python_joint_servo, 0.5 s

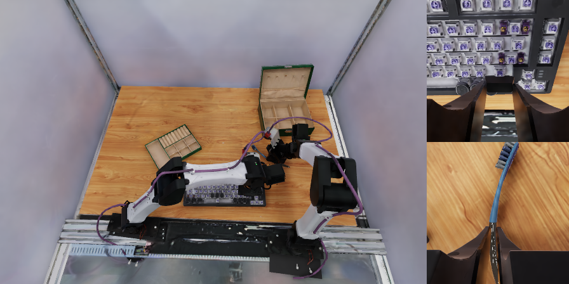R joints 2 101 55 -21 -40 -52, 346 -206 26, 27 66 -70, 89 -44 -7, 8. L joints -72 130 115 -69 -19 -76, 167 -121 65, 32 2 -95, 10 -100 1, 30. Camera -146 -47 954, 50 9 -86, 13 -99 -3
right.servo_j([0.029, 1.757, 0.952, -0.363, -0.703, -0.908])
right.gripper.move(0.008)
left.servo_j([-1.252, 2.267, 2.005, -1.209, -0.323, -1.329])
left.gripper.move(0.030)

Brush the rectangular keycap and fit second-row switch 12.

right.servo_j([0.029, 1.760, 0.962, -0.365, -0.701, -0.910])
right.gripper.move(0.000)
left.servo_j([-1.253, 2.306, 2.012, -1.207, -0.321, -1.330])
left.gripper.move(0.000)
